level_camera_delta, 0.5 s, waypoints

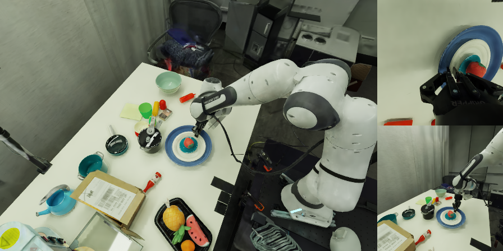R 50 922 569, -16 96 -21, -57 -26 -78, 15. Camera 955, 0 83 56, 100 0 0

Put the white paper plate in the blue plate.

R500504503500500500485
